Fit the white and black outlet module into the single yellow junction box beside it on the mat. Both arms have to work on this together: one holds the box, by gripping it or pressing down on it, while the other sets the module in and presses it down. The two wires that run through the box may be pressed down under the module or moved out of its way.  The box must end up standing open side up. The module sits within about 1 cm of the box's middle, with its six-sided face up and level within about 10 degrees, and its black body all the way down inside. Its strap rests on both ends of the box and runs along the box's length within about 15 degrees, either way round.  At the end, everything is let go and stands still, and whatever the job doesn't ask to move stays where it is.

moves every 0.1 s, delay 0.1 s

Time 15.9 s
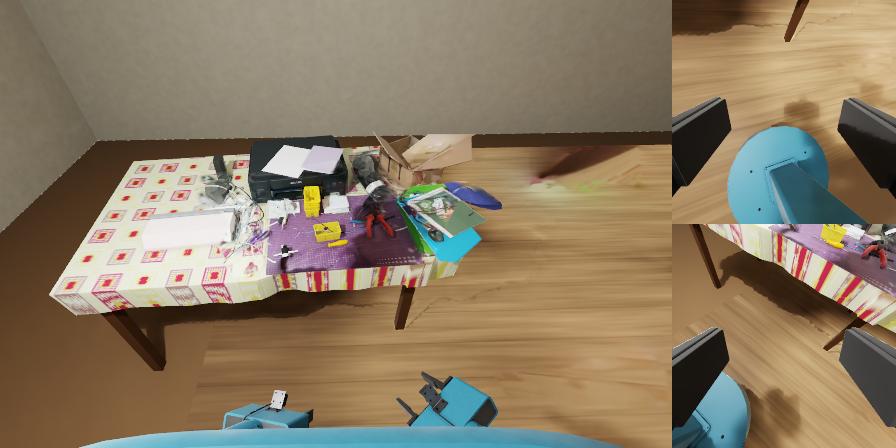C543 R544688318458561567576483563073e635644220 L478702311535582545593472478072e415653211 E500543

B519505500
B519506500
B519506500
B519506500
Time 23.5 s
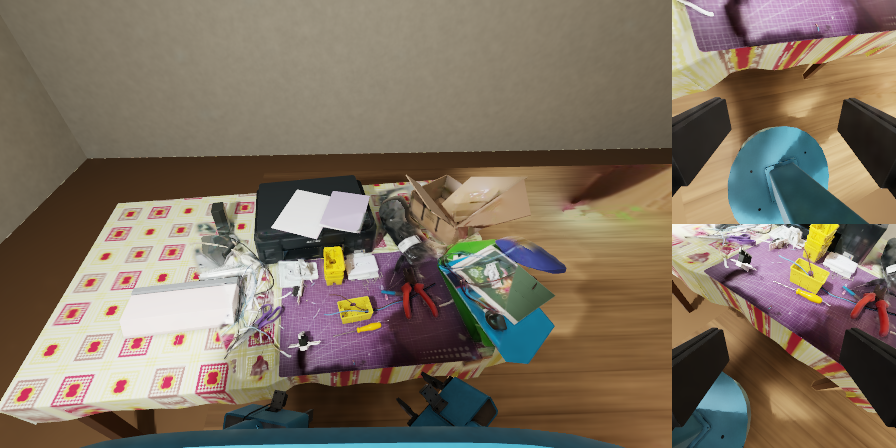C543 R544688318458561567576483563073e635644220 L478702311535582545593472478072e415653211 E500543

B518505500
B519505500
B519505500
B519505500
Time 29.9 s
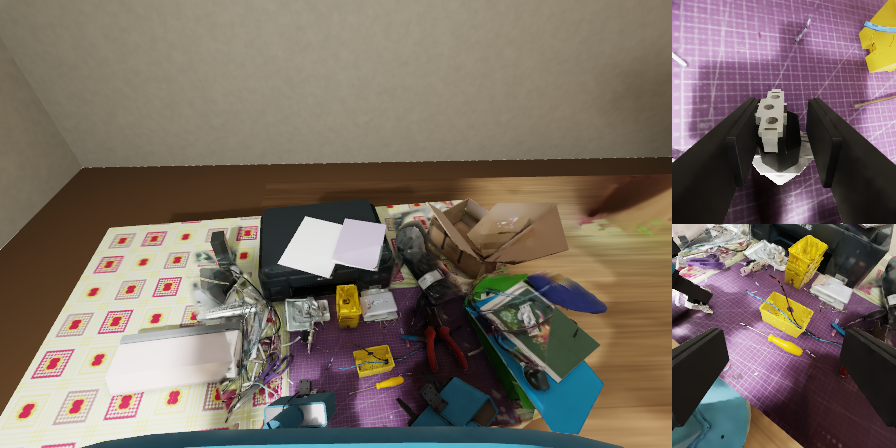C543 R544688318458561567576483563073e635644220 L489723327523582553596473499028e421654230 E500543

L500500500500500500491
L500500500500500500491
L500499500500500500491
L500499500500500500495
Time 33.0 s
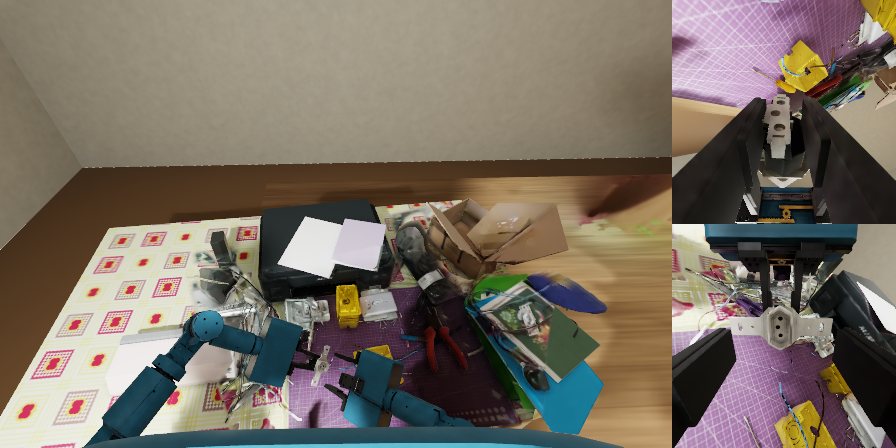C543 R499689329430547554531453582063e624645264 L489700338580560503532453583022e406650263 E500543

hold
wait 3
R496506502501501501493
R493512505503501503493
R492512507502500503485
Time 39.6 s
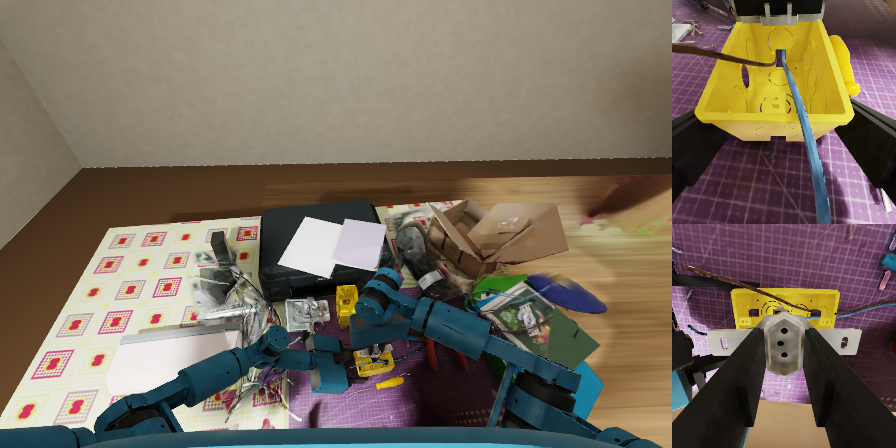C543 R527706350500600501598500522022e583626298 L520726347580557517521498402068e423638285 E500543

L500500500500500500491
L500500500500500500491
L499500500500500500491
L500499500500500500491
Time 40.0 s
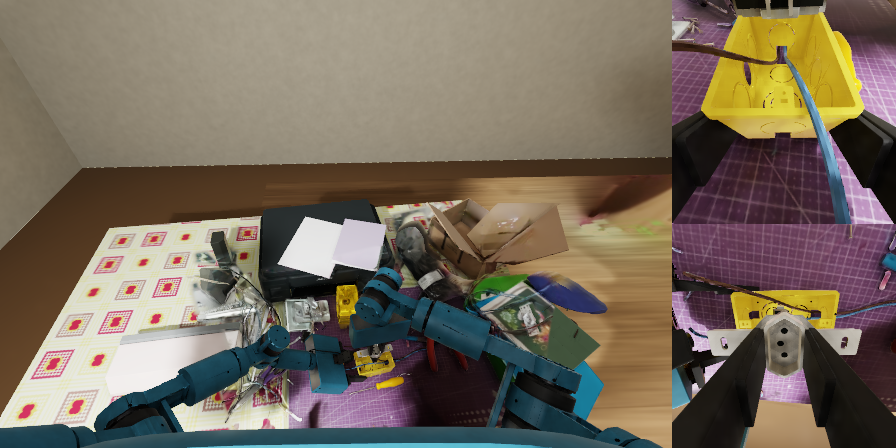C543 R527706350500600501598500522022e583626298 L519726347580558516521498402059e423638285 E500543

L500500500500500500495
L500500500500500500495
L500499500500500500495
L500499500500500500505
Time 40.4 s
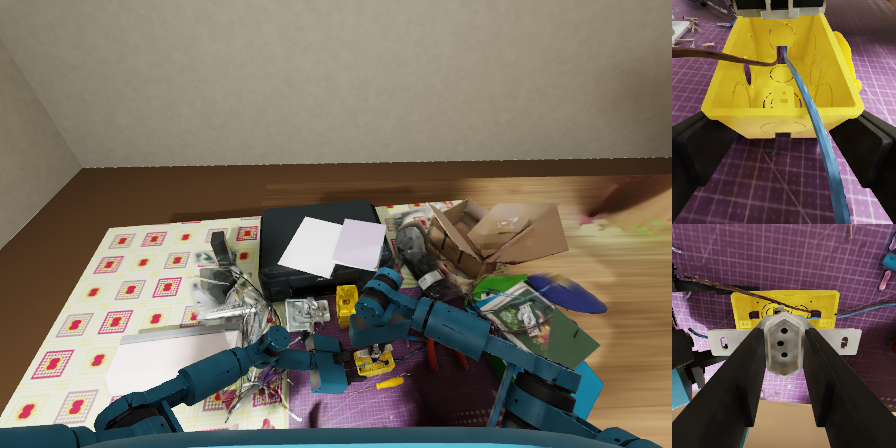C543 R527706350500600501598500522022e583626298 L519726347580557516521498402059e423638285 E500543

hold
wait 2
R501506500500499499490
R503511500501498499490
R502513500
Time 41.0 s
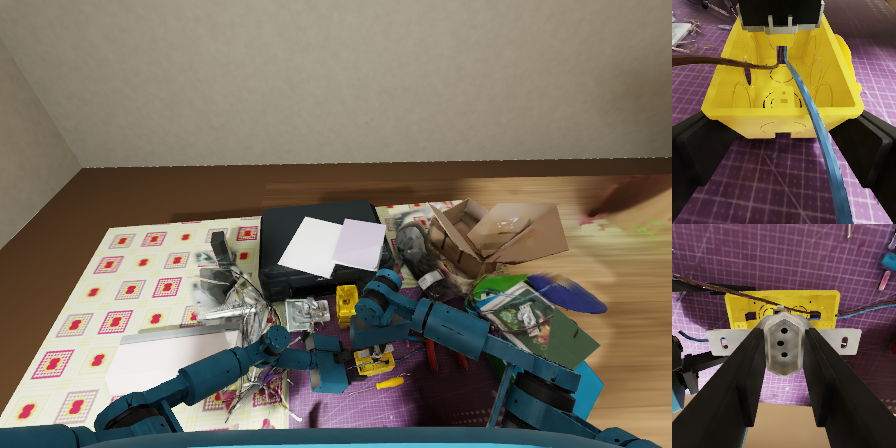C543 R528708350500600501597500523022e583626298 L519726347580557516521498402059e423638285 E500543

R501514500
R500512499
R500511499e501498502
R500506499e503497503
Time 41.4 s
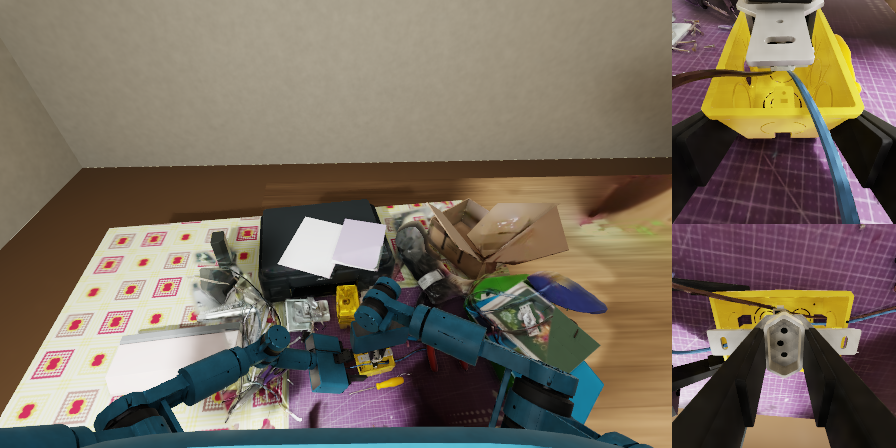C543 R528714349500600501597500524022e582627297 L519726347580557516521498402059e423638285 E500543

hold
hold
hold
hold
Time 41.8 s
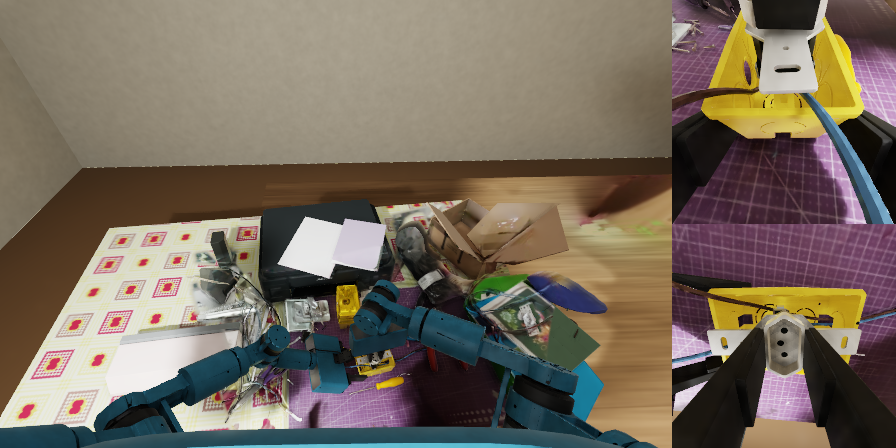C543 R528715349500600501597500524022e582627298 L519726347580557516521498402059e423638285 E500543

R501502502
R503504503501501501490
R502504502
R501504500
R499503500
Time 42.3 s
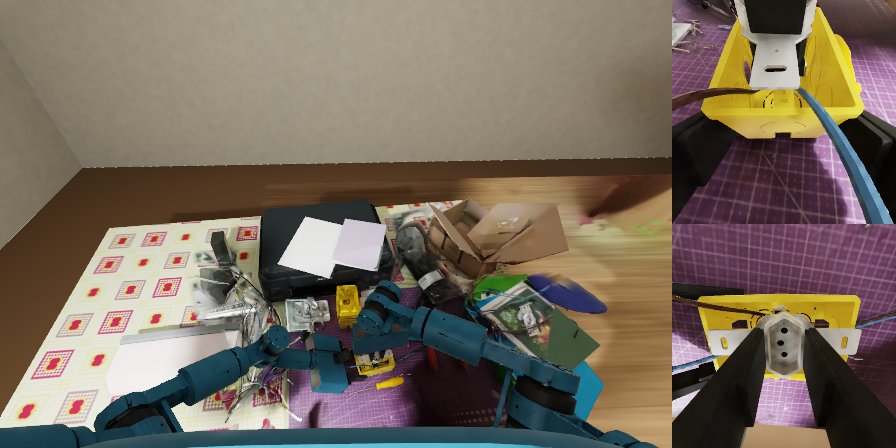C543 R529716350499600502597500523022e583627298 L519726347580557516521498402059e423638285 E500543

R499503500
R500503500e504496505
R500502499e505496505
R502501501
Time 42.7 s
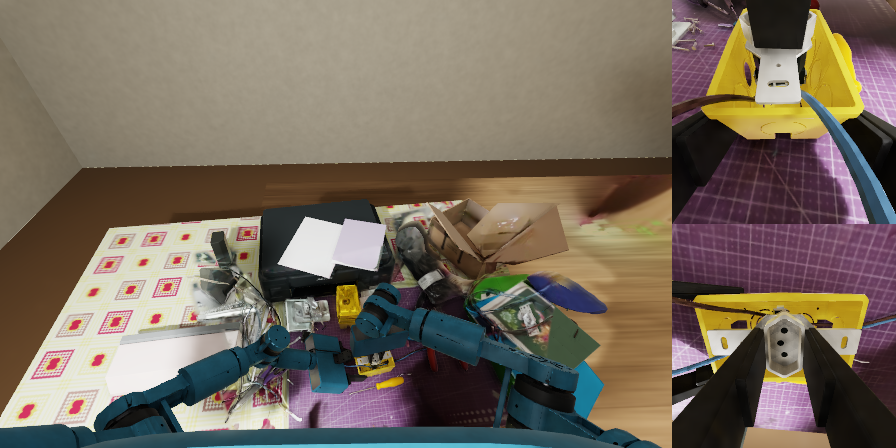C543 R528718350499600502597500523022e582626298 L519726347580558516521498402059e422638285 E500543

hold
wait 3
R500499500
R500498500
R500498500500500500519
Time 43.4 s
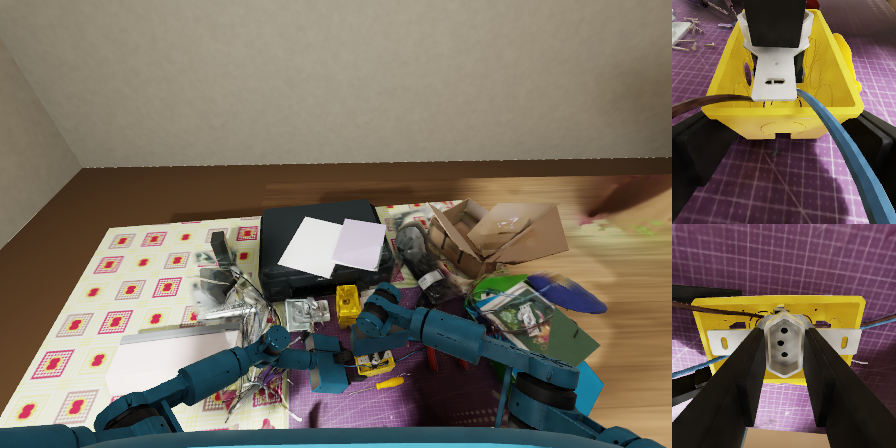C543 R528718350499600502597500523022e583626299 L519726347580558516521498402059e422638285 E500543

R500499500500500500519
R500500500500500500510
hold
hold
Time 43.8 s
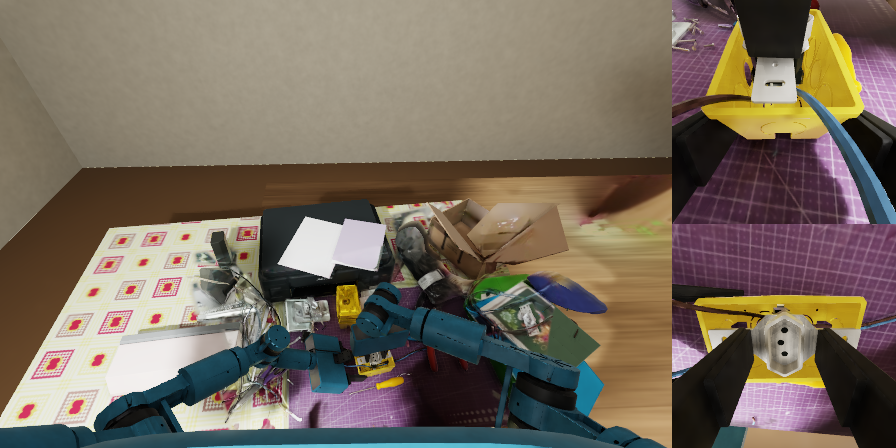C543 R528718350499600502597500523040e583626299 L519726347580557516521498402059e422638285 E500543

hold
R500493500
R500487500
R500480500500500500505 L500500500500500500514
R500475500500500500505 L500500500500500500514
R500470502500500500512 L492498499500500500506
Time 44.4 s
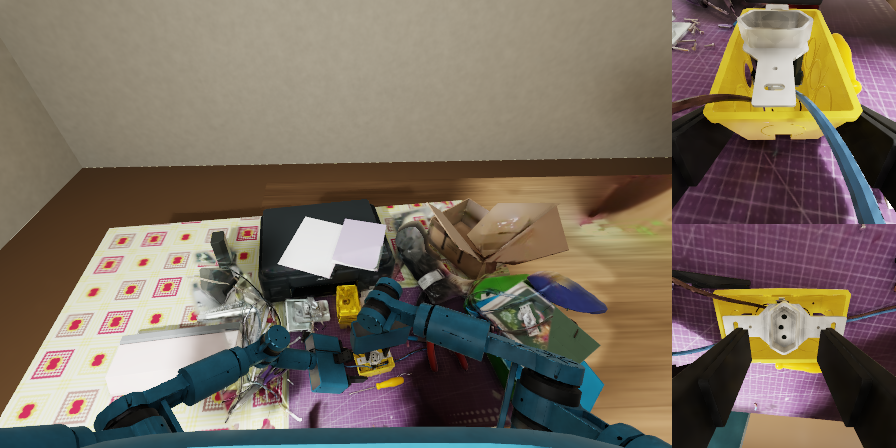C543 R528711349500600502597500524044e586625300 L519726347580557516521498402069e421638285 E500543

R500466502500500501511e513490512 L485496497e471507498
R500474501501500501508e511491510 L478495494e461508496
R501483502501500500505 L472493493
R501492501 L471484493
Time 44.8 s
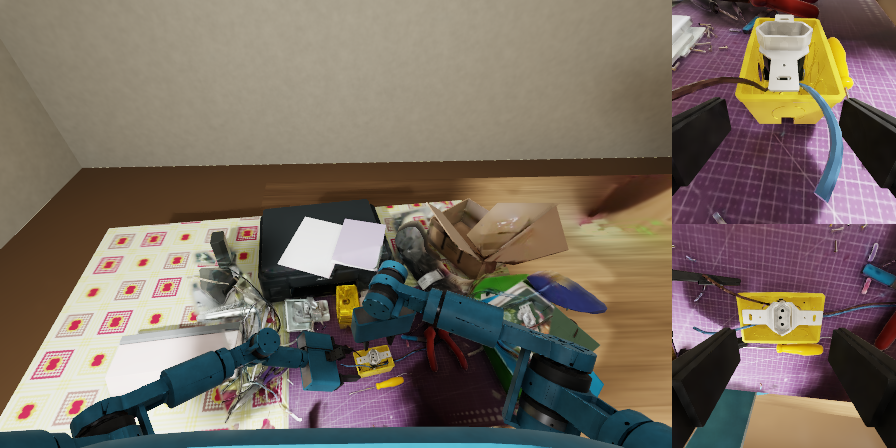C543 R528700351499600503597501523058e590622304 L514723347580557517522498402073e412640285 E500543

R500498501 L469477492
L469473493
L470469494e465506479
L479477495e481508477
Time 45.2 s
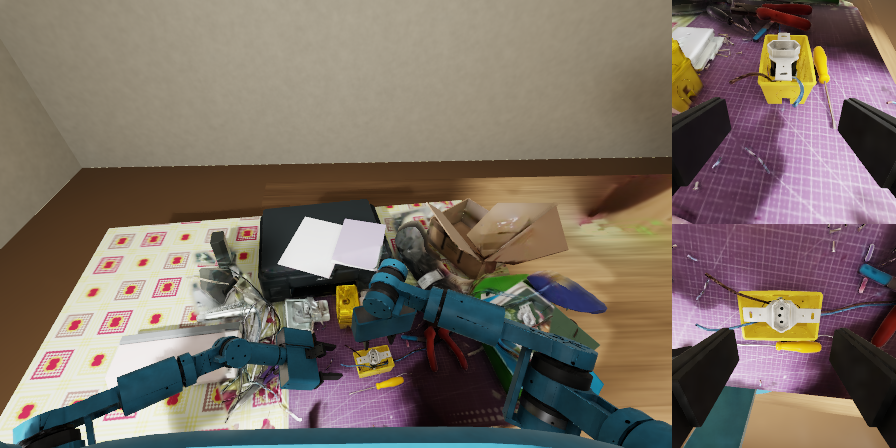C543 R528698350499600503597500524060e590622304 L500712343580557517521499402073e391641281 E500543

L486488497
L493494499
Re502496503 L497499500
Re502496503
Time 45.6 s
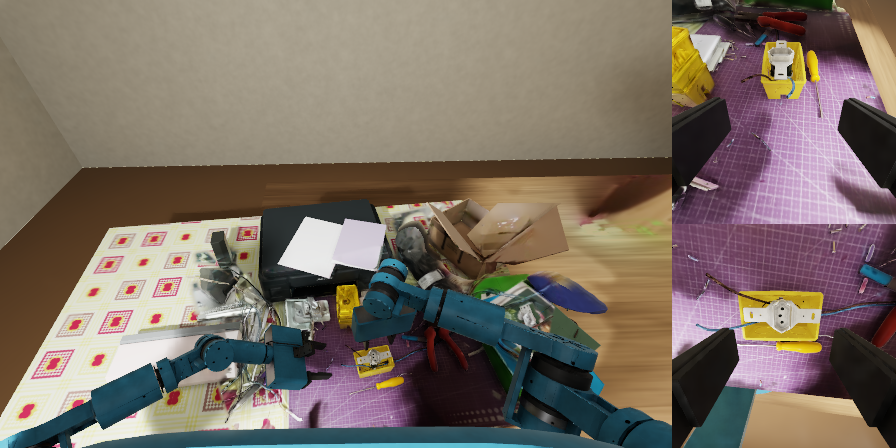C543 R528698350499600502597500523060e590622305 L495707342580557517521499402073e385643275 E500543

hold
hold
hold
hold
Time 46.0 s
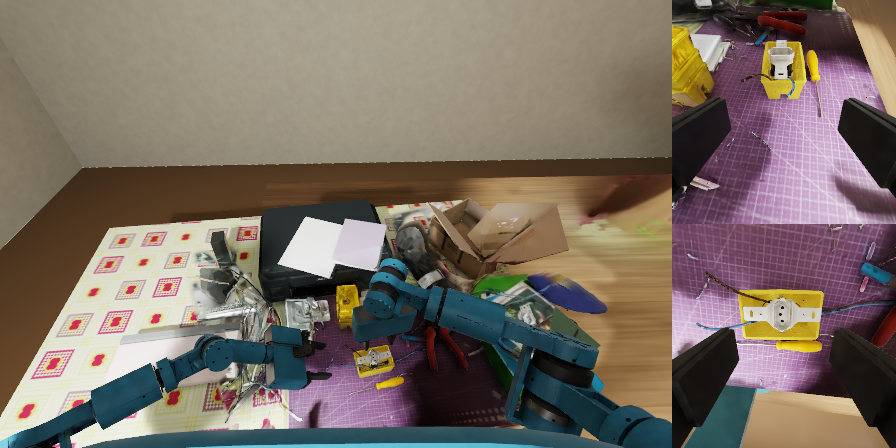C543 R528698350499600502597500523060e591621305 L495707342580557517521499402073e385643275 E500543

hold
hold
hold
hold
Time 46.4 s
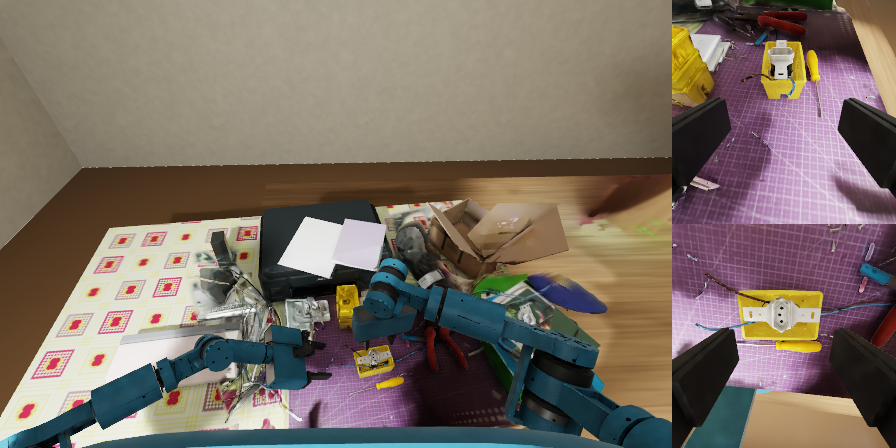C543 R529698350499600502597500523060e591621305 L495707342580557517521499402073e385643275 E500543

hold
hold
hold
hold
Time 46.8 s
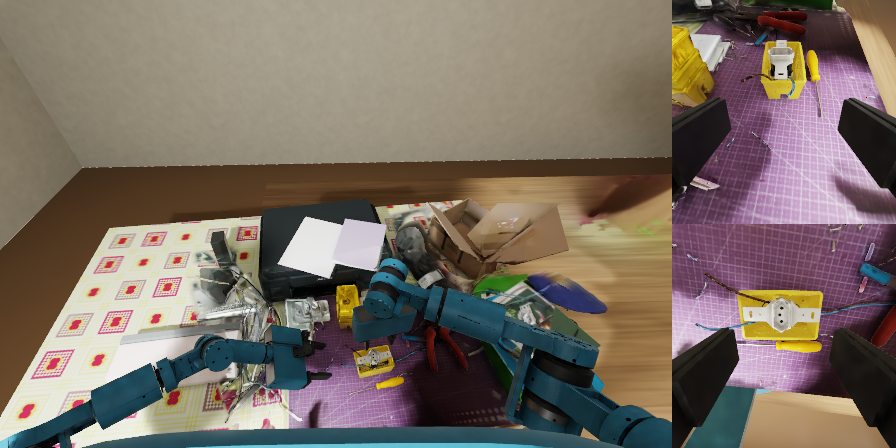C543 R529698350499600502597500523060e591621305 L495707342580557517521499402073e385643275 E500543

hold
hold
hold
hold
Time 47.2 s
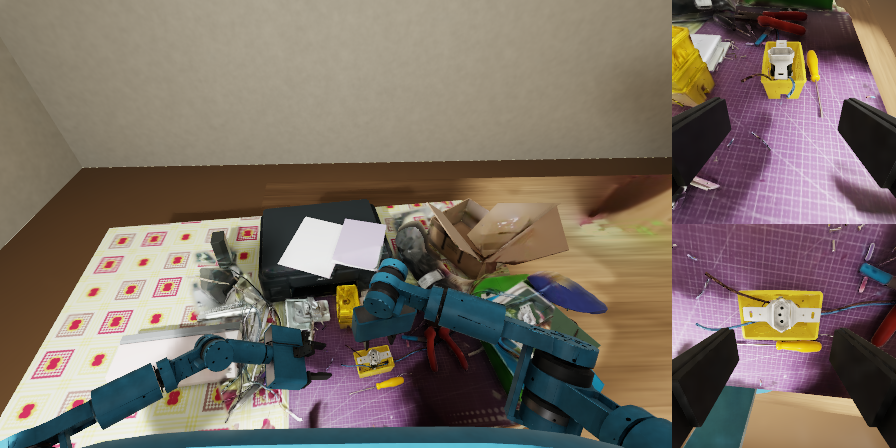C543 R529698350499600502597500523060e591621305 L495707342580557517521499402073e385643275 E500543

done
